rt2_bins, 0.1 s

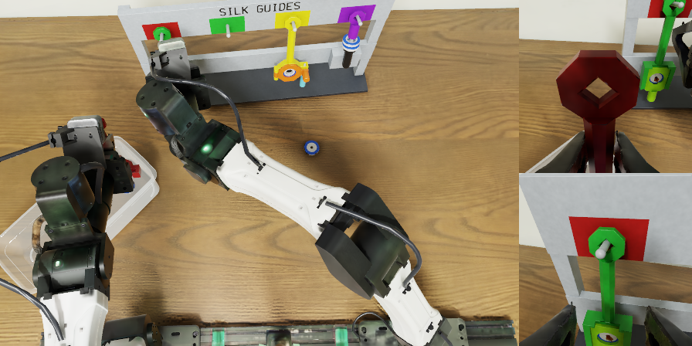R 473 184 232, 92 22 -31, 22 -97 -4, 42. L 323 285 248, 89 8 -44, 9 -100 -1, 14. Camera 43 39 904, 32 -1 -95, -2 -100 0

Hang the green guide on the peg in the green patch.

0 128 128 128 128 128 128 143 128 128 128 128 128 128 255
